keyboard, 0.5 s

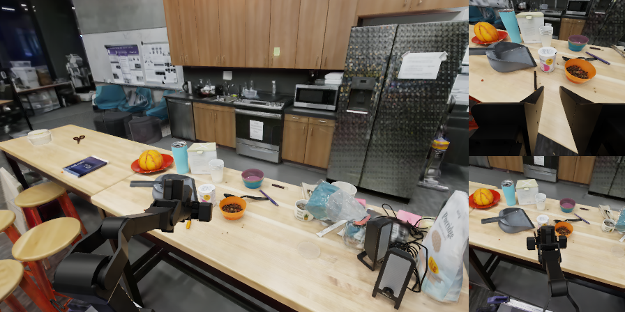R -174 522 680, 13 52 85, 99 1 -16, 25. Camera 660, -1 42 91, 100 3 0

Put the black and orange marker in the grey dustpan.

> a34 f56 w28 i2 q6 z3
